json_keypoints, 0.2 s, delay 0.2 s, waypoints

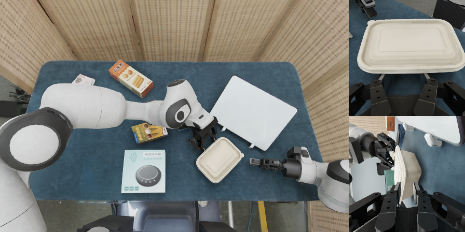R 349 -355 59, 16 95 -26, -4 -26 -96, 22. L 413 -172 37, -50 -48 -72, -71 71 1, 53. Camera 225 -23 839, 37 1 -93, 6 -100 1
{"right": {"points": [330.1, -468.7, 90.5, 350.2, -349.1, 79.2, 348.3, -360.0, 38.6]}, "left": {"points": [472.5, -114.0, 123.4, 386.8, -146.1, 37.6, 438.4, -198.0, 36.7]}}

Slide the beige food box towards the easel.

{"right": {"points": [329.9, -468.6, 90.3, 349.8, -348.9, 79.3, 348.0, -359.7, 38.6]}, "left": {"points": [470.5, -134.7, 112.6, 382.4, -161.0, 27.2, 429.7, -217.1, 27.2]}}
